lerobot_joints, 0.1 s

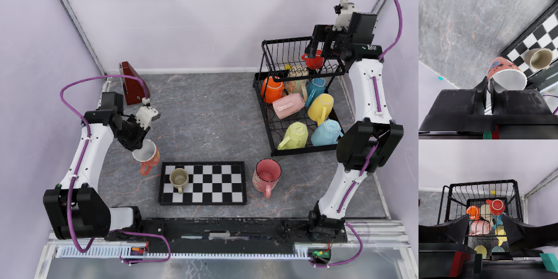R joints -8 112 117 -34 -15 -1, 548 -333 315, 87 15 -47, 11 -99 -12, 87. L joints 3 74 63 -59 17 45, 261 291 163, 34 -29 -90, -70 -71 -4, 7. Camera -171 20 942, 50 3 -87, 1 -100 -3
{"right_j1.pos": -7.7, "right_j2.pos": 112.1, "right_j3.pos": 116.9, "right_j4.pos": -34.2, "right_j5.pos": -14.9, "right_j6.pos": -0.7, "right_grip.pos": 99, "left_j1.pos": 2.6, "left_j2.pos": 73.6, "left_j3.pos": 62.8, "left_j4.pos": -59.1, "left_j5.pos": 17.3, "left_j6.pos": 45.1, "left_grip.pos": 8}

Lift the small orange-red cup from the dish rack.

{"right_j1.pos": -8.3, "right_j2.pos": 116.9, "right_j3.pos": 121.2, "right_j4.pos": -37.8, "right_j5.pos": -11.3, "right_j6.pos": -6.0, "right_grip.pos": 100, "left_j1.pos": 5.1, "left_j2.pos": 71.7, "left_j3.pos": 57.3, "left_j4.pos": -62.9, "left_j5.pos": 16.1, "left_j6.pos": 53.7, "left_grip.pos": 0}
